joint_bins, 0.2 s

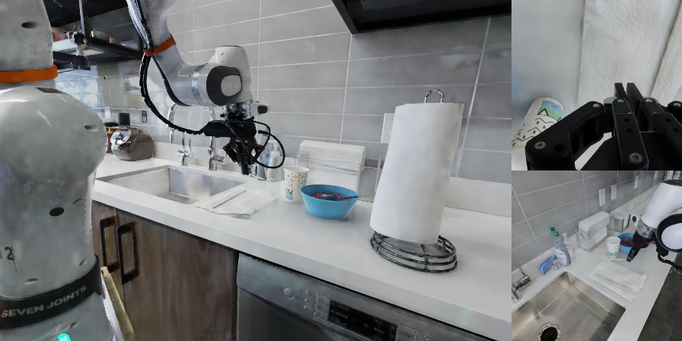R joints 14 -10 6 -147 5 154 -12, 480 177 293, 27 11 -96, -46 89 -3, 8. Camera 19 -429 460, 62 75 -21, 78 -63 3

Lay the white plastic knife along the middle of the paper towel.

129 133 133 114 130 157 137 0
